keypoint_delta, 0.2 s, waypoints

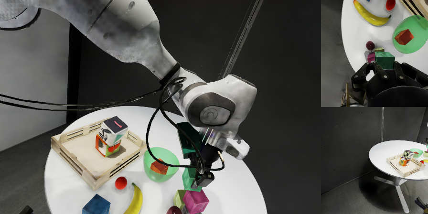R 217 384 373, 1 100 2, -5 -2 100, 48. Camera 526, 11 40 91, 96 -27 0

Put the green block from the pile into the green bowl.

R475474531495499536500502456
